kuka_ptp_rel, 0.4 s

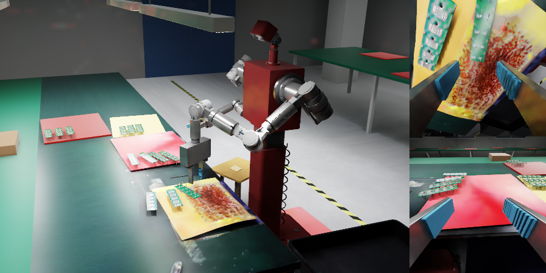R joints 46 -95 81 124 -35 -14 -154, 277 -394 118, 92 -2 -39, -3 -100 -1, 74. L joints -139 -94 142 -75 -38 108 6, 449 191 99, -1 -1 -100, -88 -47 2, 55. Camera 952 1678 860, -32 -88 -34, -94 34 0

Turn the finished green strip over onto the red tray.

L: PTP_REL {A1 -1.68, A2 -5.62, A3 3.35, A4 12.76, A5 0.53, A6 -8.28, A7 11.76}
L: GRIP(54.4)
